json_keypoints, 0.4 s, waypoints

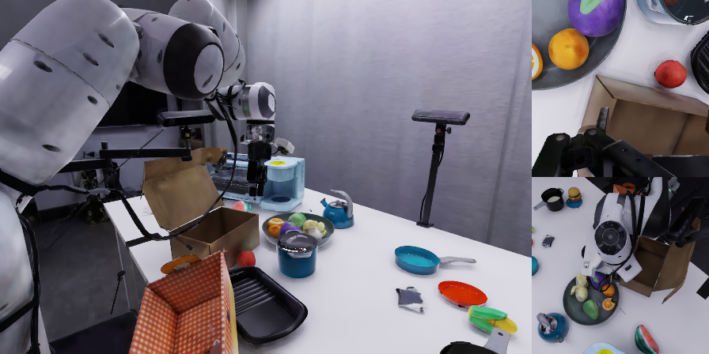R 573 286 175, -25 -20 -95, -72 -62 32, 87. Camera 105 -411 458, 57 78 -25, 81 -59 -3
{"arm": {"points": [602.4, 309.7, 288.7, 611.5, 319.2, 157.8, 534.2, 252.7, 191.8]}}

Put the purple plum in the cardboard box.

{"arm": {"points": [668.0, 308.2, 231.9, 691.7, 295.8, 103.1, 626.2, 220.3, 143.5]}}
